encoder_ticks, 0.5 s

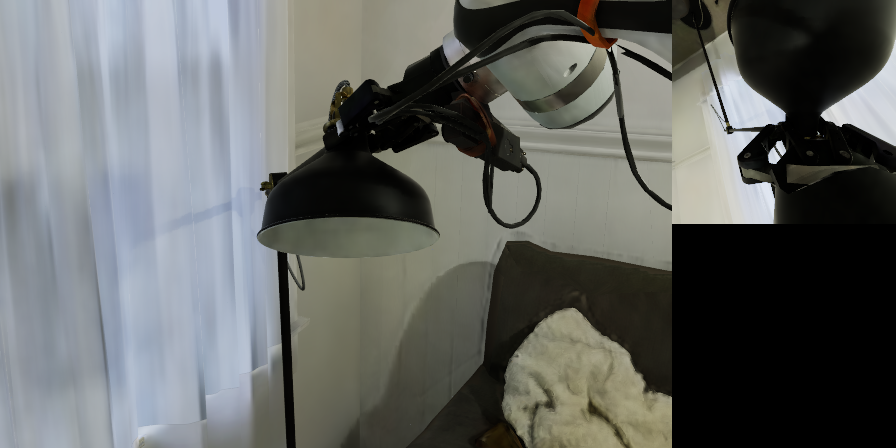R joints -57 1 26 -93 41 139 -23, 668 -312 630, 83 2 -56, 24 89 39, 47. Camera 254 562 801, 42 -87 -26, -90 -44 0
1405,2054,2341,992,2516,3626,1781,47

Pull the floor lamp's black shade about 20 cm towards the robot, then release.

1387,2026,2314,971,2561,3577,1710,7
